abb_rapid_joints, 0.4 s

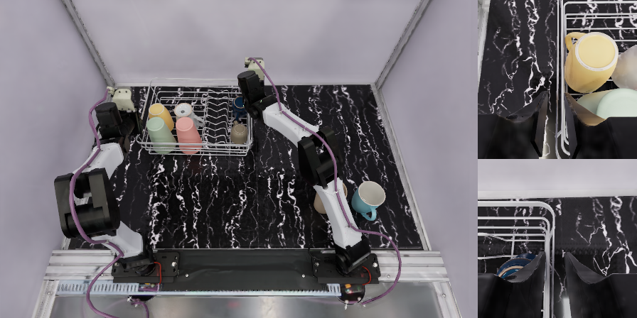R joints 32 139 119 -9 30 14, 594 -31 131, 91 -3 -42, -2 -100 2, 23. L joints 12 91 53 11 11 6, 450 372 147, 90 -1 -43, -1 -100 -1, 21. Camera -174 12 952, 50 1 -86, 0 -100 -1
T_ROB_R: MoveAbsJ [31.5,138.9,119.0,-9.5,29.9,14.0], vmax, fine, tool0;
T_ROB_R: g_MoveTo 23.5;
T_ROB_L: MoveAbsJ [11.6,90.6,53.3,11.0,11.0,6.1], vmax, fine, tool0;
T_ROB_L: g_MoveTo 21.2;

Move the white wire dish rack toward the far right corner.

T_ROB_R: MoveAbsJ [31.5,140.3,116.6,-5.4,29.9,14.2], vmax, fine, tool0;
T_ROB_R: g_MoveTo 23.7;
T_ROB_L: MoveAbsJ [11.6,94.1,49.7,15.9,11.5,6.3], vmax, fine, tool0;
T_ROB_L: g_MoveTo 20.9;
